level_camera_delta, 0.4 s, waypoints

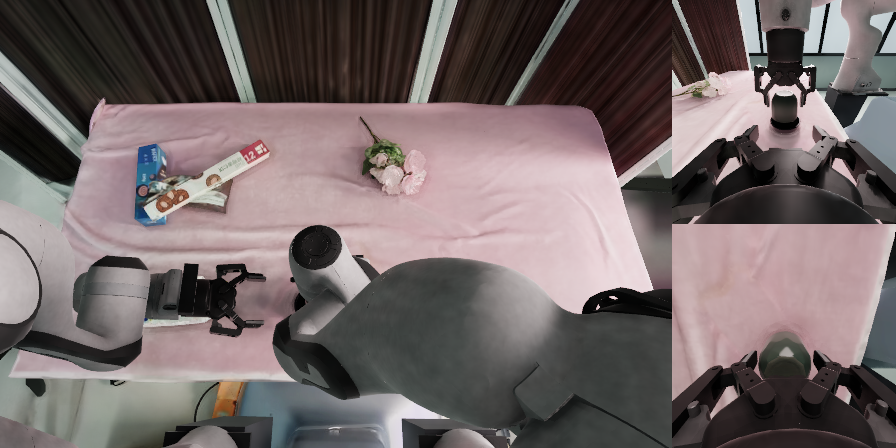R -39 807 180, -1 100 0, 4 0 -100, 85. L -170 785 174, 94 34 3, 3 -1 -100, 85. Camera 855, -2 91 41, 100 2 0

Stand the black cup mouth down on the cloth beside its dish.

R498502501500500500501 L500500500500500500499
